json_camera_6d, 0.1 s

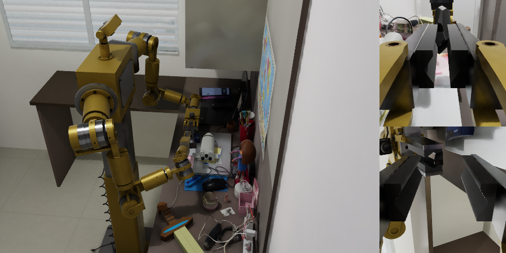R -6 66 2015, 10 -18 98, -5 98 19, 35. L -1 43 2062, -10 59 -80, -99 -5 9, 8. Camera 1322, 0 -83 -56
{"right": {"position": [-0.006, 0.066, 2.015], "rotation": [0.994, 0.065, -0.087, -0.048, 0.981, 0.188], "gripper": 0.035}, "left": {"position": [-0.001, 0.043, 2.062], "rotation": [-0.009, -0.806, -0.592, -0.995, -0.052, 0.086], "gripper": 0.008}}

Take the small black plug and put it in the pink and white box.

{"right": {"position": [-0.006, 0.062, 2.028], "rotation": [0.994, 0.063, -0.085, -0.047, 0.981, 0.186], "gripper": 0.035}, "left": {"position": [-0.001, 0.043, 2.062], "rotation": [-0.009, -0.806, -0.592, -0.995, -0.052, 0.086], "gripper": 0.004}}
